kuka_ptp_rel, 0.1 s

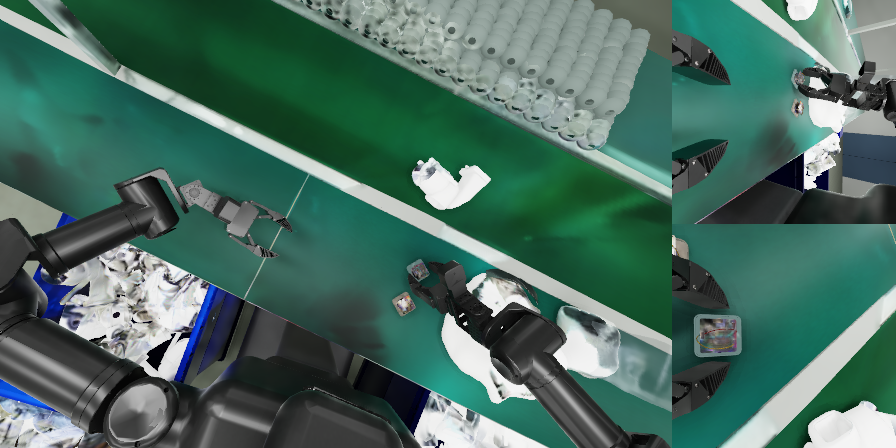R joints 81 -99 -63 -134 -82 43 -7, 356 -217 25, 33 37 -87, 75 -66 0, 60. L joints 116 99 86 -109 48 -19 -57, 303 166 93, -15 -90 -41, -99 17 -1, 62. Camera 277 92 880, 15 -5 -99, 33 -94 9

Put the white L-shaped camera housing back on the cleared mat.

R: PTP_REL {A1 -1.55, A2 0.53, A3 -1.20, A4 -0.60, A5 -1.72, A6 1.83, A7 0.03}
R: GRIP(60.3)
L: GRIP(60.4)
